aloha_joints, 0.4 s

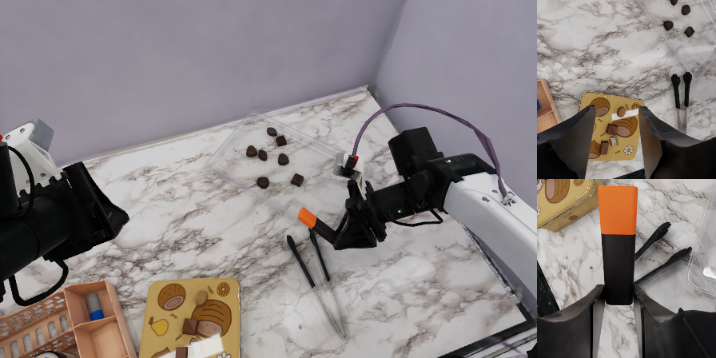R joints -6 92 70 -55 -53 -44, 313 -219 159, 23 78 -58, 74 -52 -42, 27. L joints -21 98 114 -60 4 -23, 392 139 325, 65 -30 -69, -10 -94 32, 46. Camera 122 -9 765, 50 -18 -85, -33 -94 0
[-0.362, 1.712, 1.989, -1.040, 0.061, -0.403, 0.53, -0.109, 1.610, 1.223, -0.959, -0.933, -0.761, 0.31]

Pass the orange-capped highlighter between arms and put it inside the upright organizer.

[-0.448, 1.853, 2.182, -1.259, 0.172, -0.631, 0.53, 0.062, 1.624, 1.218, -0.826, -1.143, -0.726, 0.15]
